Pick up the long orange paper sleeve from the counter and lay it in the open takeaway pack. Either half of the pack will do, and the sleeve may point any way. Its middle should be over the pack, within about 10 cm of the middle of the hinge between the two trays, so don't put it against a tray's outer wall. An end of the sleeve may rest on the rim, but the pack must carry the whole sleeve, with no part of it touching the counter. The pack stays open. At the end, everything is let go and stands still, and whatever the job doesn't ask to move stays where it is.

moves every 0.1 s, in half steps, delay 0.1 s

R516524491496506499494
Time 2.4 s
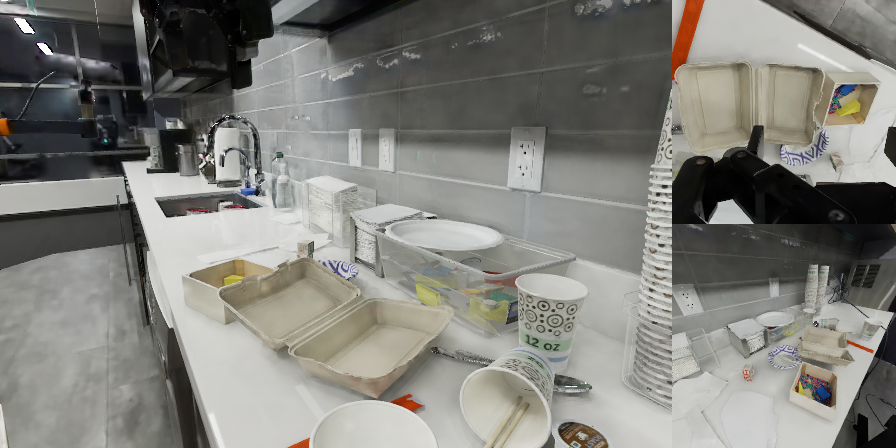C514 R468493356493593535421474555087e365446282

R532548482490512501494
R549570475485516500500
R545562476487514499500
R545566476485516500491
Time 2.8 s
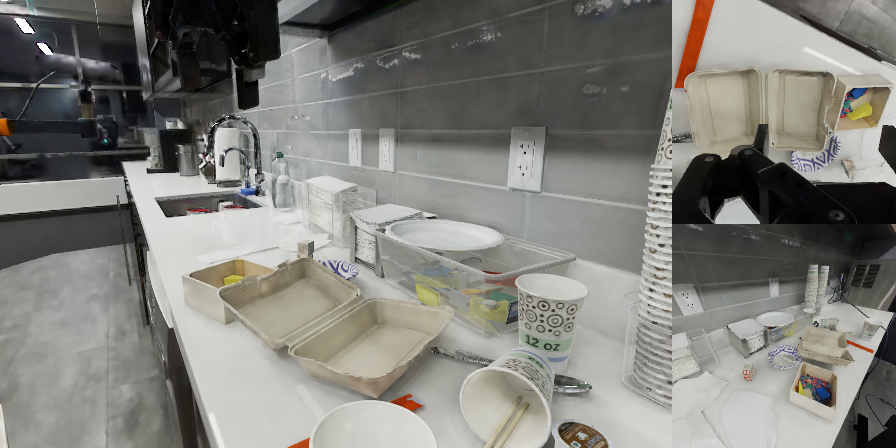C514 R473501354494595531424475560081e367445284

R547570474485518498491
R552580470483520499493
R540564474485516498500
R540568474485518498491
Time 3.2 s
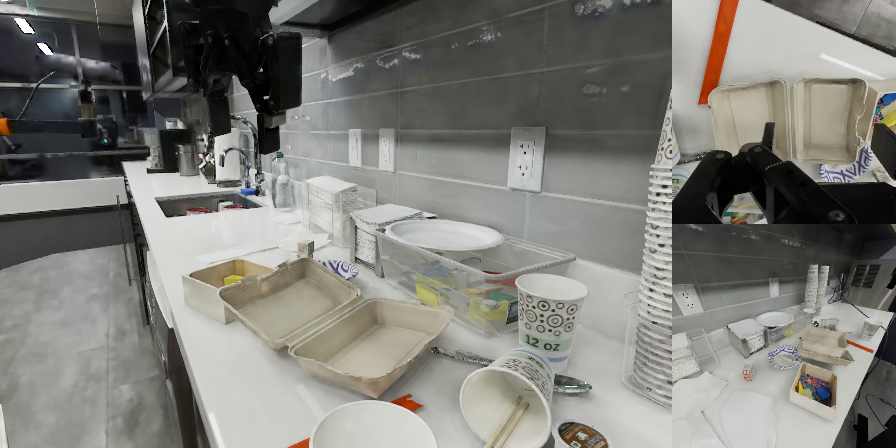C514 R478512351496597525429480567071e370442288

R543572475485518498491
R546582472482520497493
R535566477485516498500
R535570477485516498491
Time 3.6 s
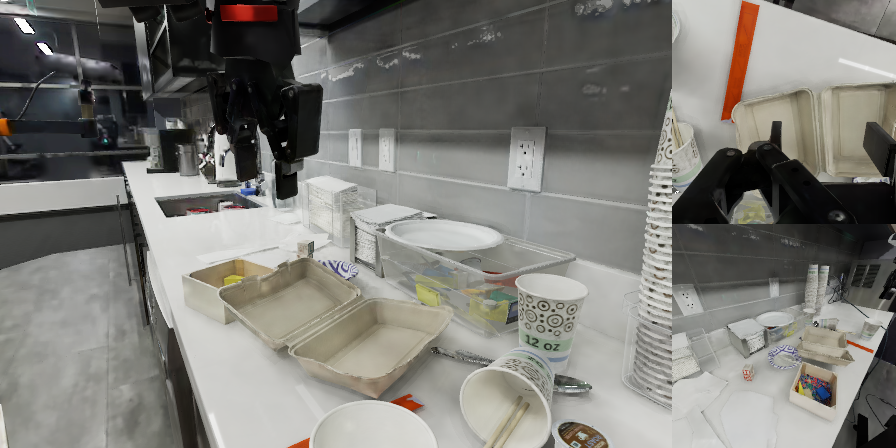C514 R483522349497598519434484574062e374439293

R535574477483518499491
R538584474481520499493
R531568478485516498500
R529572479485516498500
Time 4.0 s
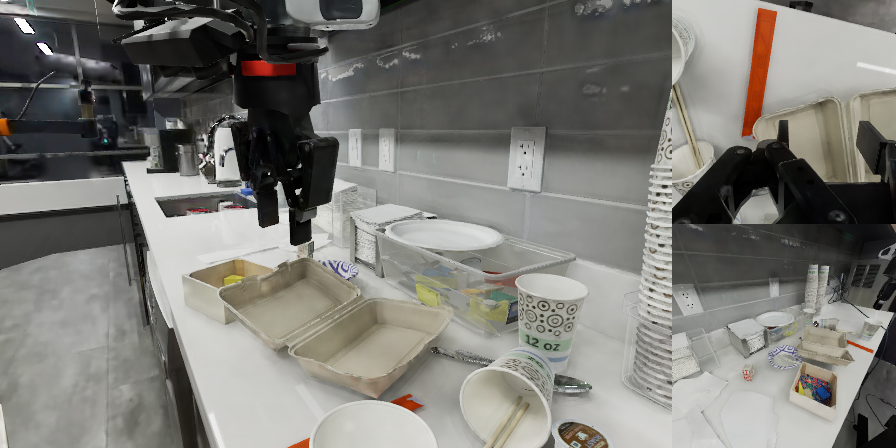C514 R487532347498599513440488579054e378436297

R529578479482518497500
R529588479480520497500
R524570483485514498500
R523574485485512498500
